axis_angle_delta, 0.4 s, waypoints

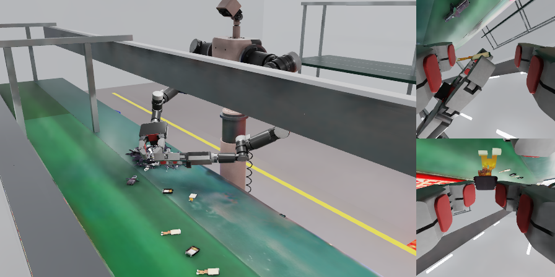R 541 96 150, 41 86 -30, -87 47 14, 30. L 509 122 134, 87 -50 -5, 43 69 58, 106. Base. Camera 1058 1716 855, -43 -83 -34, -89 46 0

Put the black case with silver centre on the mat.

right position: -5.2 -4.4 -1.0; rotation: -0.37 -0.16 0.92 8.4; gripper: 2.9
left position: -0.4 1.9 -0.3; rotation: 0.91 -0.42 -0.07 25.5
base: 0.0 0.0 0.0
